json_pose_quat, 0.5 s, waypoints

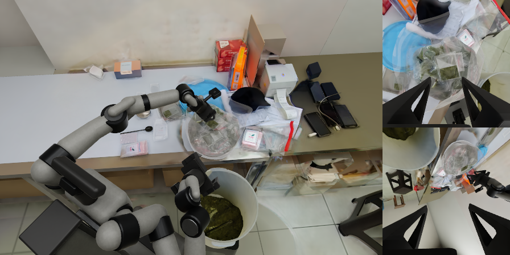R 277 -256 388, 80 -1 -61, 30 88 37, 89. L 588 -91 250, 48 -23 -85, -40 -92 3, 65. Camera -61 -409 1140, 49 32 -81, 54 -84 0
{"right": {"position": [0.277, -0.256, 0.388], "rotation": [0.432, 0.222, 0.868, 0.104], "gripper": 0.089}, "left": {"position": [0.588, -0.091, 0.250], "rotation": [0.070, 0.942, -0.192, 0.267], "gripper": 0.065}}

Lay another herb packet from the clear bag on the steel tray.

{"left": {"position": [0.600, -0.109, 0.178], "rotation": [0.072, 0.935, -0.192, 0.289]}}
